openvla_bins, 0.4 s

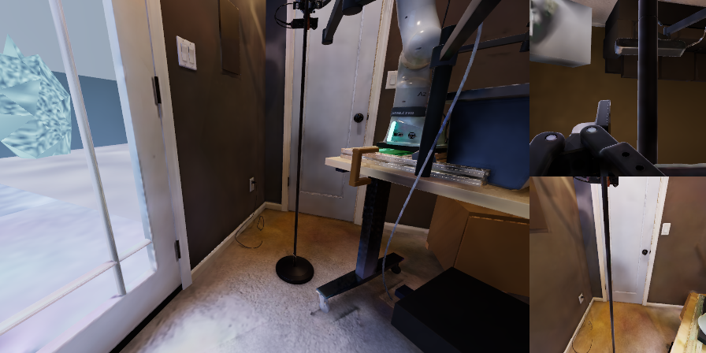R 192 -765 932, -17 66 -73, 99 8 -15, 70. Camera 903, 0 -96 -28

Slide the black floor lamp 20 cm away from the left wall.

128 129 127 128 128 127 202
